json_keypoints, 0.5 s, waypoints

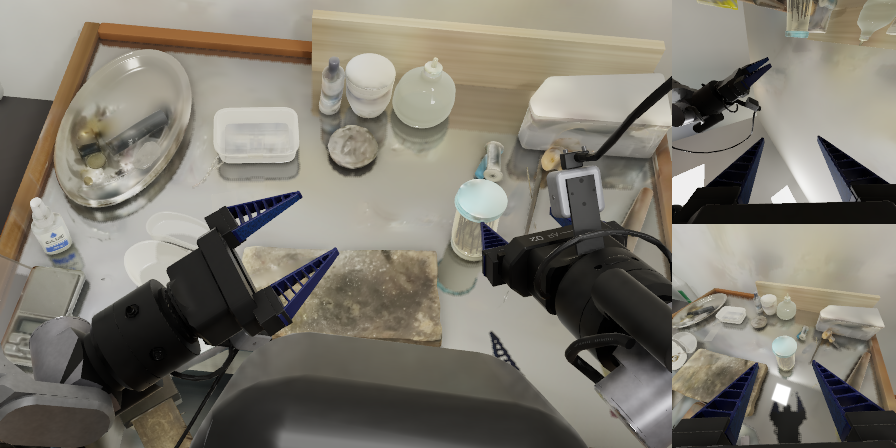R 464 -181 167, 82 31 -48, 36 -93 0, 80. L 399 39 216, 55 -79 26, 84 53 -14, 81. Camera 2 -4 851, 54 2 -84, 9 -100 3
{"right": {"points": [366.1, -218.1, 224.6, 446.6, -133.9, 167.0, 482.0, -227.1, 166.6]}, "left": {"points": [332.8, 134.5, 185.0, 440.7, 65.9, 208.9, 356.5, 12.4, 223.2]}}

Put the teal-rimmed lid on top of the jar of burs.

{"done": true}
